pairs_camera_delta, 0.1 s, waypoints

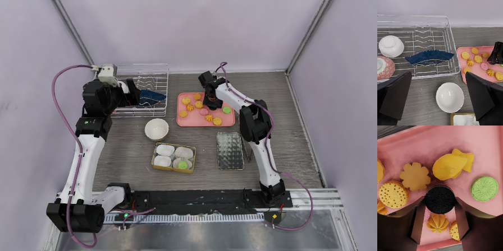R 132 -107 1111, 18 5 98, 96 22 -19, 45. L -240 -135 805, 17 -67 72, 98 3 -21, 90. Camera 944, -2 -50 -86

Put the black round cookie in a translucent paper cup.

R: position x=-16 y=-20 z=-68 rotation rx=+1.0 ry=-1.0 rz=+0.2 grip=-12 | L: position x=+0 y=+0 z=+0
